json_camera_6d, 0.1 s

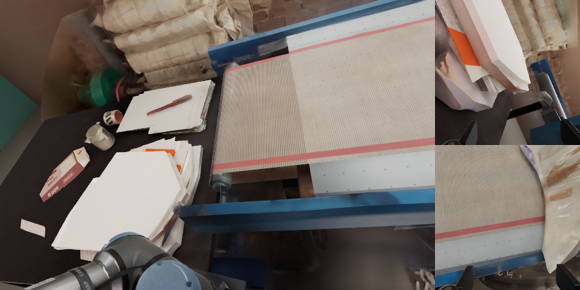R 541 -135 240, 46 14 88, 89 -1 -46, 88. L -238 438 787, 18 -66 72, 8 -72 -68, 87. Camera 899, -35 -59 -73
{"right": {"position": [0.541, -0.135, 0.240], "rotation": [0.057, -0.990, 0.130, 0.886, -0.010, -0.463], "gripper": 0.088}, "left": {"position": [-0.238, 0.438, 0.787], "rotation": [-0.980, -0.184, 0.079, 0.081, -0.724, -0.685], "gripper": 0.087}}

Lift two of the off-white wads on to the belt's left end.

{"right": {"position": [0.541, -0.135, 0.240], "rotation": [0.057, -0.990, 0.130, 0.886, -0.010, -0.463], "gripper": 0.088}, "left": {"position": [-0.247, 0.414, 0.849], "rotation": [-0.941, 0.324, 0.098, -0.296, -0.648, -0.702], "gripper": 0.087}}
